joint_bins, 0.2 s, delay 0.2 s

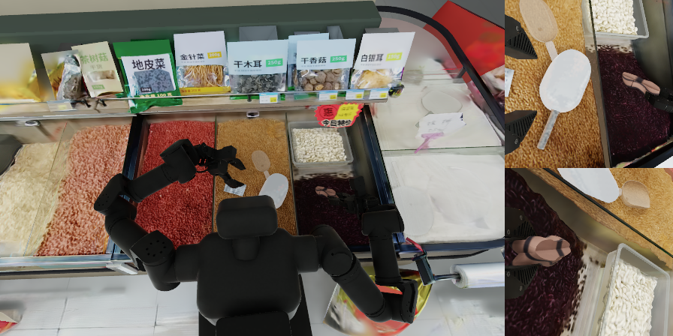R joints 40 -32 -47 -139 -32 65 41, 327 -402 114, 57 33 -75, 36 -93 -13, 27. L joints -71 47 -64 -123 30 54 -56, 399 1 240, 3 -59 -81, -97 16 -16, 65. Camera -195 -9 1281, 52 -3 -85, -8 -100 -1

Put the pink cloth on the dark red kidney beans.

127 133 128 138 131 125 123 0 128 128 128 128 128 128 128 156
